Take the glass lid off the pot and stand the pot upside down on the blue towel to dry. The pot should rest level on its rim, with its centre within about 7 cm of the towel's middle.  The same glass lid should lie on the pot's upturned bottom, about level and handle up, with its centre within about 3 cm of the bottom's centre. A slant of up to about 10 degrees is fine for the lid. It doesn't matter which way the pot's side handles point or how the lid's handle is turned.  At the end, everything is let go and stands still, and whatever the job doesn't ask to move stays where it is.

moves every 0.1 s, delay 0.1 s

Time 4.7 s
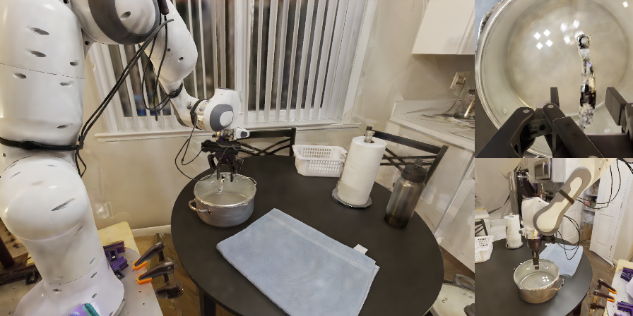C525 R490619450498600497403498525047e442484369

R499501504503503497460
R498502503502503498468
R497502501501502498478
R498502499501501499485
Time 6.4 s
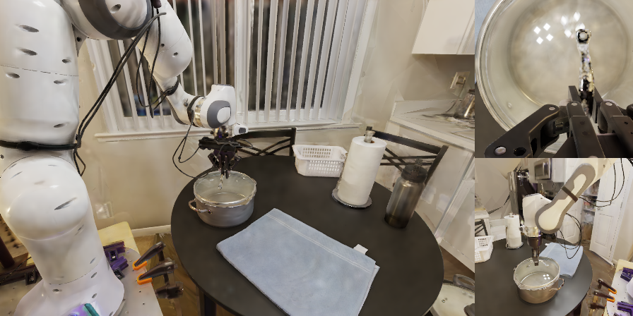C525 R490614450501600499404501528015e439482367

R498472502
R497478502
R497479502
R499480502
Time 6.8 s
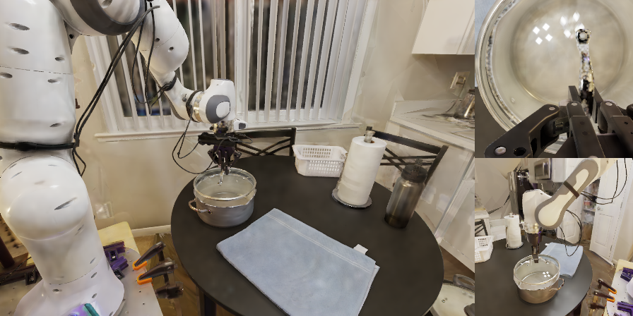C525 R490611450501600500404501529015e437480365

R501483502
R503489501
R503497501
R503502500
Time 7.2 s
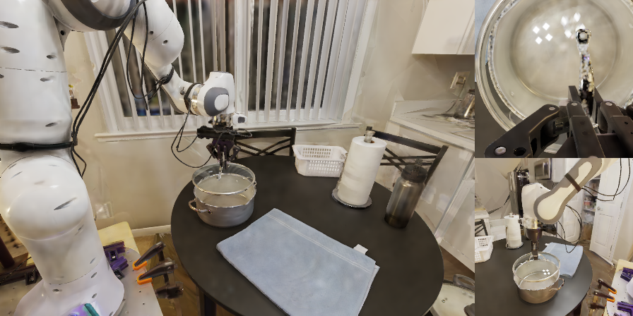C525 R489605450501600500404501528015e434479363

R502505500
R501505501
R500505502
R500505503
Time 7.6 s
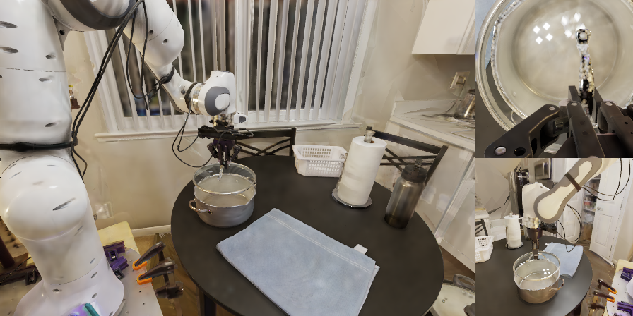C525 R490605450501600500404501528015e434479363

R500504503
R501502503
R502500503
R502499503
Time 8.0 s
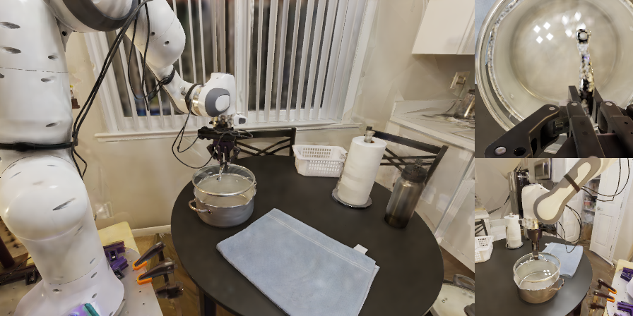C525 R489606450500600499404500527015e435479363

R502499502
hold
hold
hold
